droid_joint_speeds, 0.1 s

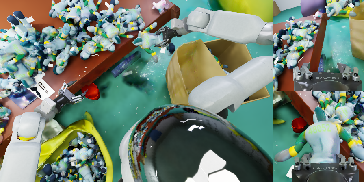R joints -10 -17 -42 108 48 -11 -31, 408 -460 465, 56 24 -80, 70 -65 30, 65. L joints -8 -28 47 -105 -42 13 38, 483 45 507, 24 -78 -58, -96 -9 -27, 74. Camera 99 20 1233, 20 -21 -96, -71 -70 0

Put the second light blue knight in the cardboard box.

[-0.02, -0.49, -0.41, -0.05, 0.46, 0.20, 0.32, 0.70, 0.00, 0.00, 0.00, -0.01, 0.00, 0.00, 0.00, 0.26]
